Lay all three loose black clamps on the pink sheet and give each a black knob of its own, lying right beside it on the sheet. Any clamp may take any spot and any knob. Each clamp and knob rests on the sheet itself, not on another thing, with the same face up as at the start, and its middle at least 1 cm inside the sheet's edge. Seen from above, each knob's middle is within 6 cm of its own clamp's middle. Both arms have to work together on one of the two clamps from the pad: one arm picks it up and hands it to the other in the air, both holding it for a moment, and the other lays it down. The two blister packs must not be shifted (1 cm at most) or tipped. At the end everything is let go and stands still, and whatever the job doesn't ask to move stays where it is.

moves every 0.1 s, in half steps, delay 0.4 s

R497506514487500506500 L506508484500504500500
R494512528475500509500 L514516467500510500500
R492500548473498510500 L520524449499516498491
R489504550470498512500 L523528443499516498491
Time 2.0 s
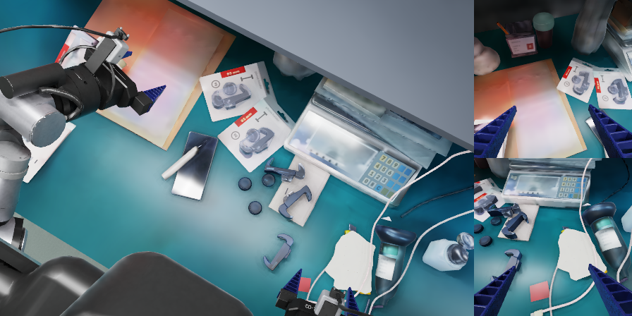C576 R542750248529556577593501464104e499690138 L452724354558560555569500427103e385709264

R491502553470498512500e581586615 L521530439500516500490
R490504551470500512500e597570626 L524528437500518500494
R492506548468498509500 L523528440499516498492
R489508550467496512500 L523528440499516498494
R487508551468498513500e568516639 L522530438499518498492
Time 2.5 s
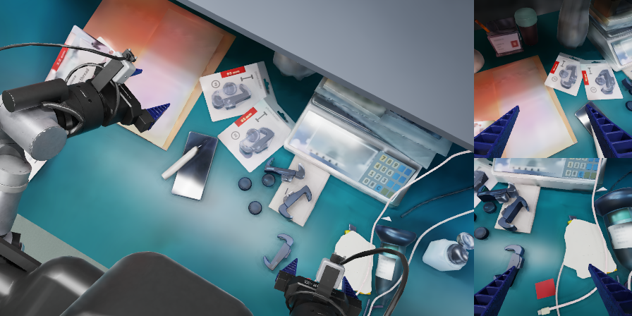C576 R540754255522577560593501464104e505706154 L456729344564559549561500420094e384710258

R491508546467500512500e641476624 L523530440500518500494
R494508542466498510500 L523530440500516500492
R501508539464496507500 L525528439501516497494
R496508545475510506484e561446606 L522528438499516498492
R495508551484526505484 L522528438499516498494
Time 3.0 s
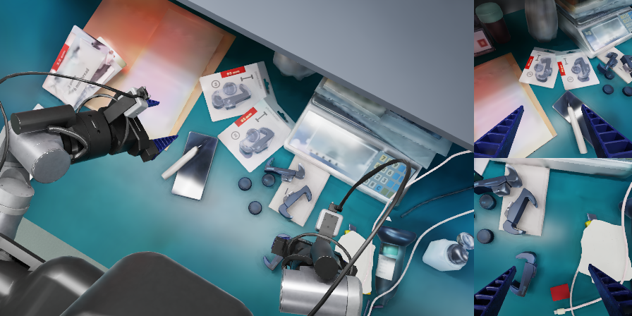C576 R536757266511593535593502464104e525715188 L462736329571559538547500412082e382710248

R486510549487532506473 L523526440499518498492
R481508548488534508481 L522528441499516498494
R491504530493520504489e508474542 L512520464498508501500
R492502524495516503482e515470535 L510518467497508499494
R495504525493518500483 L513516468500510500495e487492499
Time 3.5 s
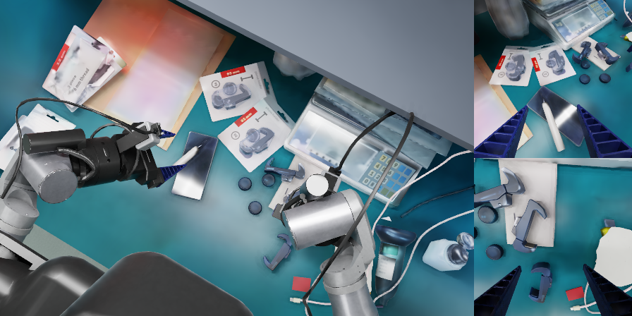C576 R533759277505599512589501454085e547704213 L468743314577558527533500406069e381709241

R489504528494518502490 L512518466498508501500e485490498
R491502520495514503500 L507514474500506500500
R494502516497512502485e515472524 L506510480500506500495
R492502517497512502485e520468523 L505512482498506501495
R503502512497508499491 L504510483
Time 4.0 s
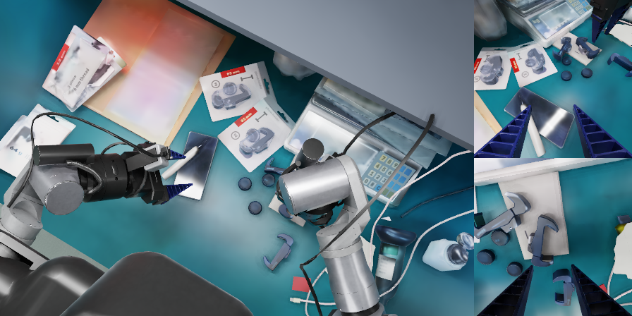C576 R530760286503600505577501437055e545699224 L472747304580557519524500403061e379707238

R499502510498506501500 L503508486500504500500e484490508
R495502510497506502500 L502506489e480488510
R493500512498508501500e512474519 L502508489
R495500510498508501500e517472515 L502508489498504501500
R504502507497504499500 L502506489
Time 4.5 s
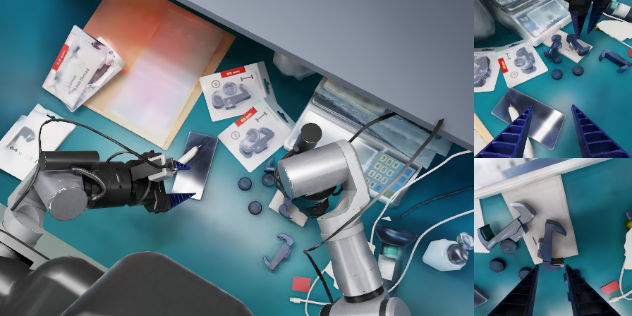C576 R529760289501600502571500429040e546694230 L474749300580557516519500402056e378707237

R500502504 L501506494
L501504497e490494506
Le490494506
hold
hold
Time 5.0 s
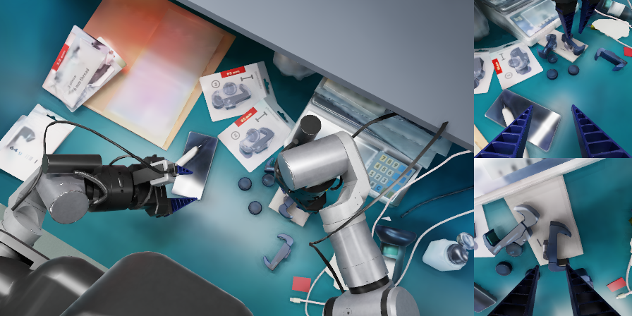C576 R528760292500600500567500426040e547690233 L475751297581557514517500401056e376705239

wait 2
R507514507
R512530516
R513538513
R510538508
R507534503e499494506
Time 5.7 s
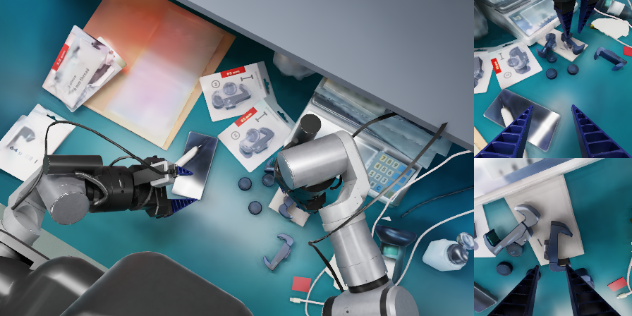C576 R527761292500600500567500426040e547690234 L475751297581558513517500401056e375705239

R504530500e502494503
R508518497501502497460
R505508497499502498460
R503502498499500498474
R503502498499500498478
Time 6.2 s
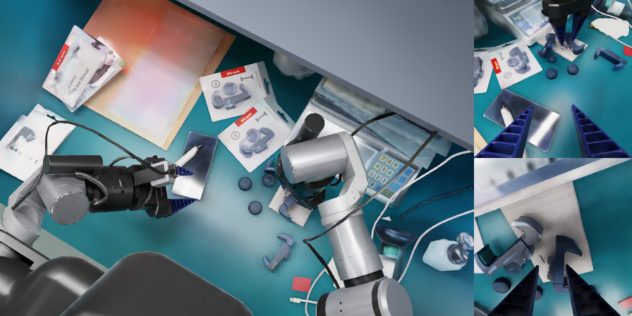C576 R529769295499600500567501426040e545690236 L475751297581558513517500401056e375705240

R503502498500500500478
R503502498500500500478
R503484498
R502466499
R490448504e520474506
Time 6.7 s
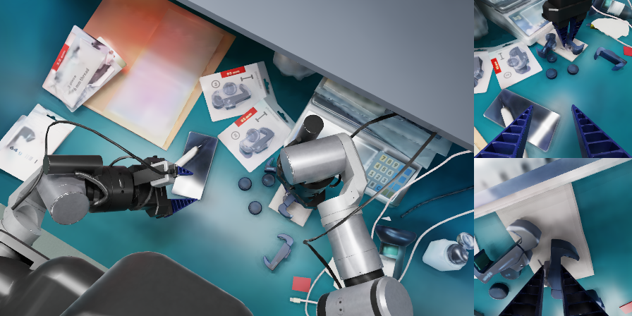C576 R529771295500600500566500425023e545689236 L475751297581558513517500401056e375705240

R482440509e519470511
R492462505
R497486502
hold
hold
hold
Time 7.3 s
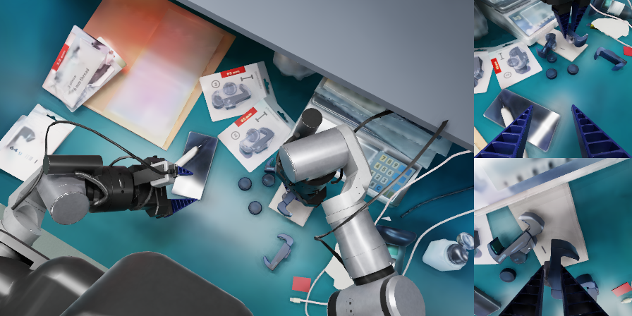C576 R528762295500600500566500425023e548686237 L475751297581558513517500401056e375705240

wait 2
R482498505500508500490
R463498509500516500490
R445498514500518500490
R445496514500520500490
R443496515500522500490e476490522
R445498514500522500490e477486524
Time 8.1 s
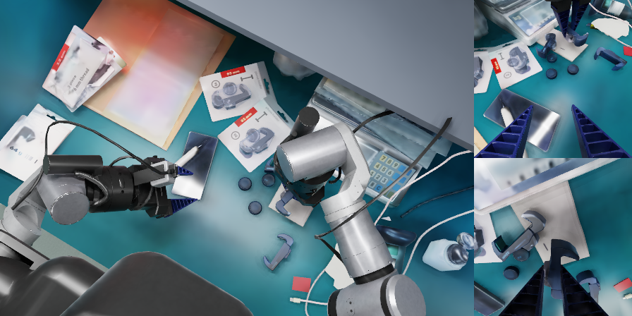C576 R526761295500600500563500422023e547685238 L475751297581558513517500401056e375705240

R446498516502522499490
R442498513500522500490
R443498515500522500490
R446498513500520500490
R468498509500512500490e487480518
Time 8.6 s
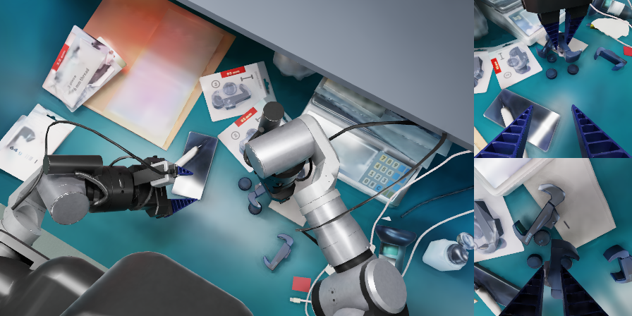C576 R512760299500600500545500411023e541685242 L475751297581558513517500401056e375705240

R472498508500510500490e493476519
R480500510501512497490
R469500508500510500490
R475498506500508500490
R481498507502508499490
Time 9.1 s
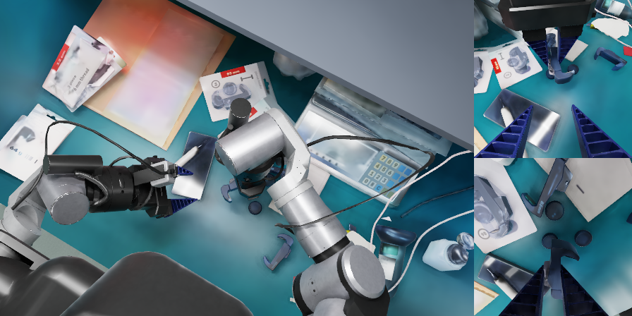C576 R499759301499600500530500405023e534684247 L475751297581558513517500401056e375705240

R483498506502506499490e494482513
R484500505500504500490e496480512
R496500505501504497490
R492500503500506500490
R486500504
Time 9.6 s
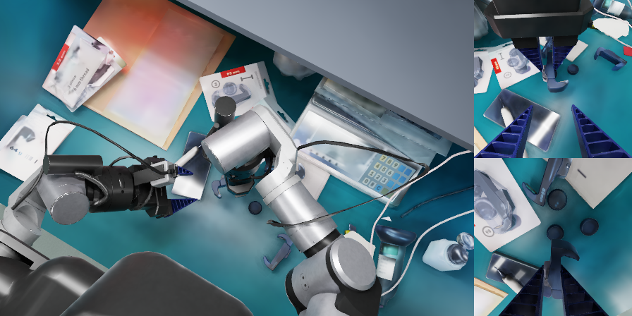C576 R494759303499600500521500402023e531682249 L475751297581558513517500401056e375705240

R487498506500504500490
R492498505e495486508
R497498502e502488506
R506500501
hold
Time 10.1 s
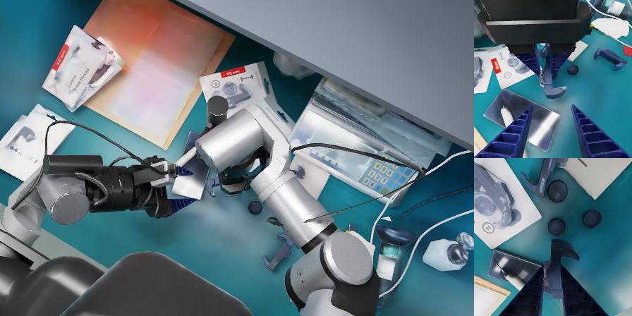C576 R491759303500600500517500402023e530680250 L475751297581558513517500401056e375705240

hold
hold
L514510500
L527520502500498500500
L523514499
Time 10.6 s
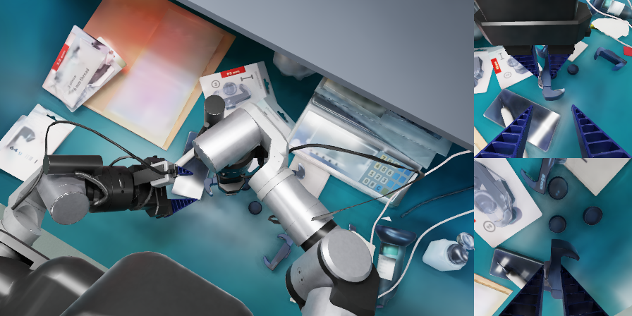C576 R490759304500600500516500401023e529678251 L475751297581558513517500401056e375705240

L519510500499498498500
L520512501
L522512500e507506507
L517510501499498498500e504504510
L510506501
L507506500
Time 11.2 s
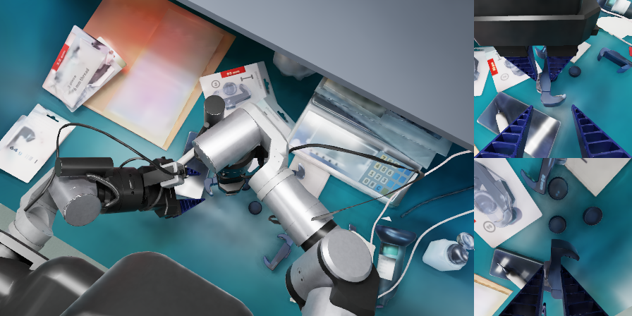C576 R491759304500600500516500401023e529678251 L479755298580558515518500402056e379707240

L510504501
L512506500
L512506500
L511506502
L508502502500500500460
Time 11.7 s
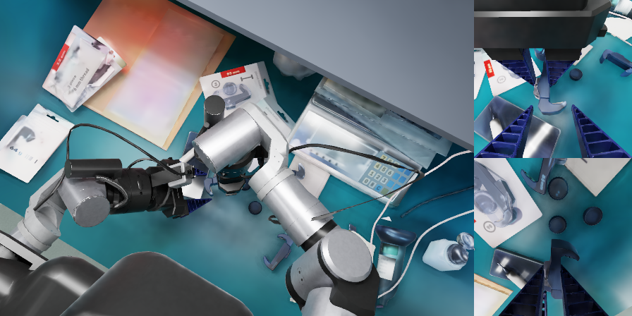C576 R491759304500600500516500401023e529678251 L482757298580557515519500402056e380709241

L503500501502500499460
L501500497500500500460
L501500497500500500461
L502500499500500500461
L502500499500500500461
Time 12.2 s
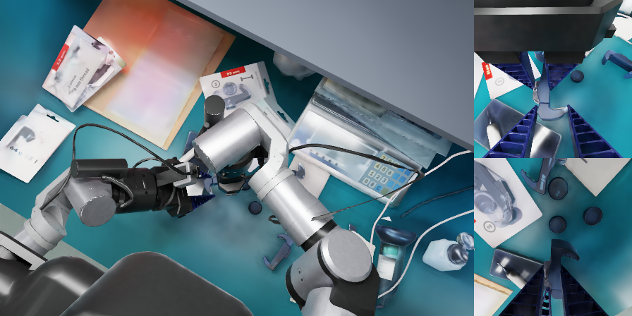C576 R491759304500600500516500401023e529678251 L484758299580557515519500402041e382710242

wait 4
R498500501500500500516
R498500501500500500516
R498500501500500500513
hold
R501478502500492500500
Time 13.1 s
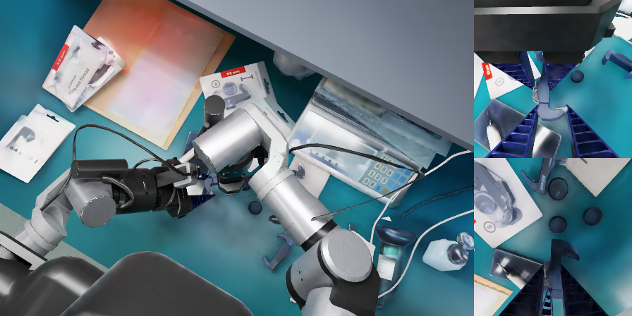C576 R491759304500600500516500401023e529678251 L484758298580557516519500402039e382710242

R503458501500484500500e516466511
R519458485502480499500e540468500 L489498516500494500490
R534472468502476499500 L476498532500486500490
R539496449500474500500 L465500549500480500490
R540512444500476500500 L461502554500480500490e489494498
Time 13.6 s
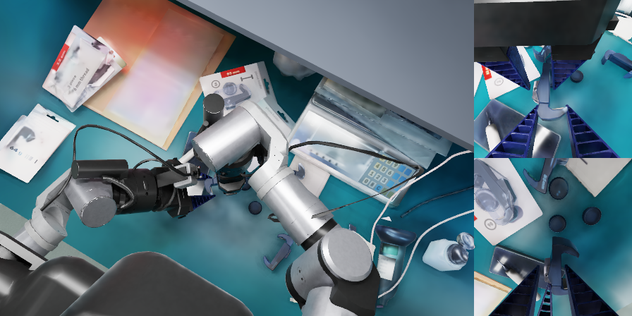C576 R490756304500600499520499402037e531677251 L485758298580557515519500402039e382710242

R541520438499476498500 L457504559500478500490e490494499
R540518441499474498500 L456504557500478500490
R538520440500474500500 L456504557500478500490
R540520441500476500500 L456504557500478500490
R539520439498476501500 L454504558500478500490
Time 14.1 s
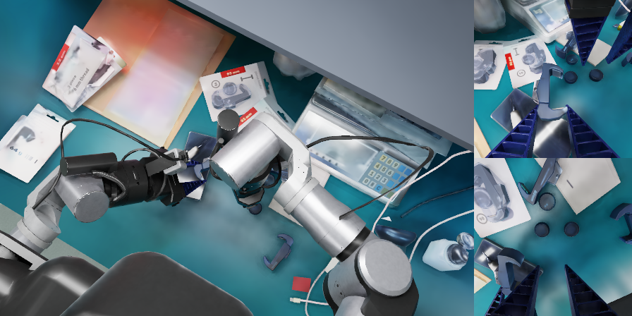C576 R499753294500600500540500408037e543675247 L478758308578557526532500405039e381709240

R540518441500476500500 L456504557500478500490
R540518441499476498500 L457504559498478501490
R539518439499474498500 L460502559500478500490
R539518439500476500500e537508446 L458500557500478500490
R541520438498476501500e534508442 L457502556500478500490
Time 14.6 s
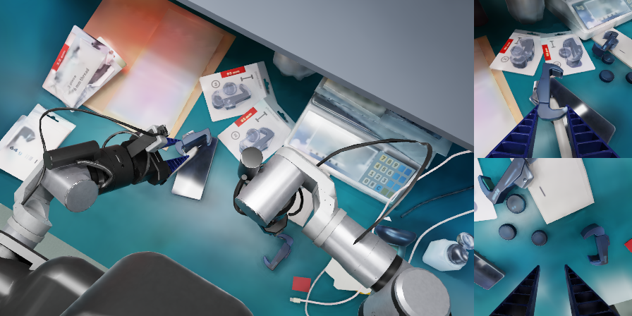C576 R509757280500600500559500420037e556676236 L467758322572557540549500413039e381709240

R535518444498478501500 L457502559500478500490
R533516451500480500500 L457502559500478500490
R517510468500490500500 L460500559500478500490e501502521
R506504487 L458500557500478500490e501502523
L458500557501480502490
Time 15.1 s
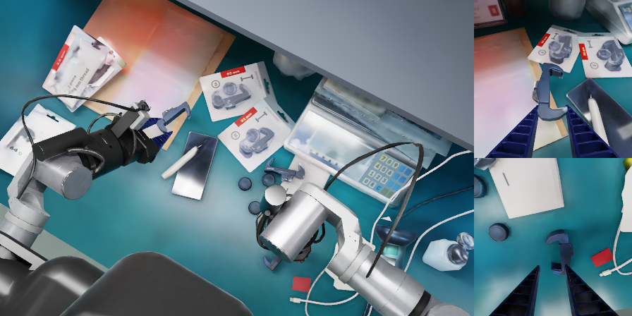C576 R520762266500600500576500435037e565677224 L456759336562557553565499424039e384711241

L458502557501478502490
L458502557500478500490
L458502557499478498490e508504528
L461514551500480500490e506502527
L467526545501484502490
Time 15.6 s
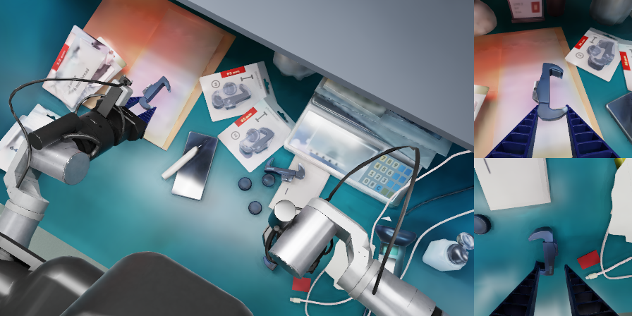C576 R523763261500600500580500440037e568676219 L446759351551557564579500438039e386712246

L481540526500492500490
L494546509
L499542498
L500530500
L501514502500500500516
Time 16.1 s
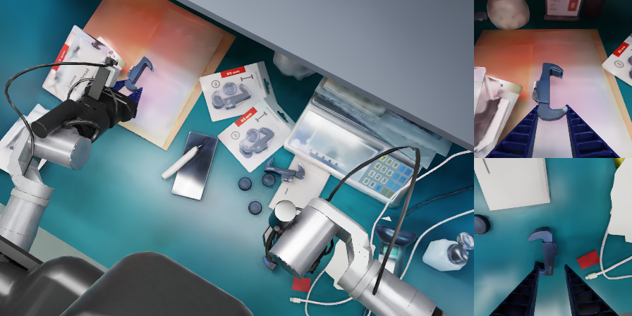C576 R523763261500600500580500440037e568676219 L437763363539557572588500452039e390713251

L501504502500500500516e488494508
L501498502500500500514e485494507
hold
L497484499
L498470501
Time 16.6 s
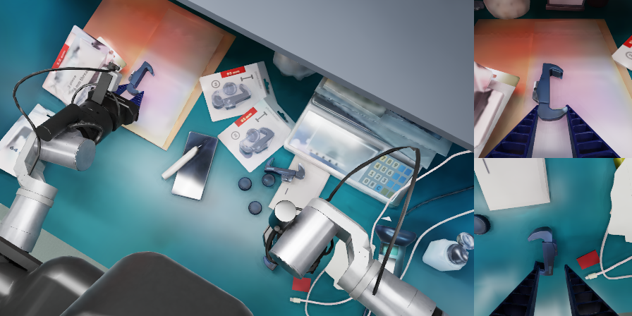C576 R523763261500600500580500440037e568676219 L436770363539557572588500453046e391714252

L499470503
L499478498
L500480496
L502480496
L503484498
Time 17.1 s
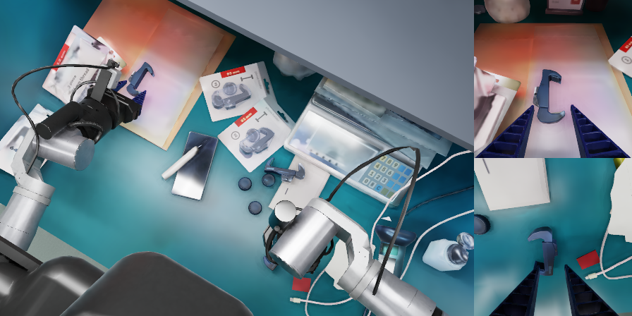C576 R523763261500600500580500440037e568676219 L437766363539558572588500452053e389713252

L502488499e487494501
L501490497e487494501
L502490496
L502490496
L501490497
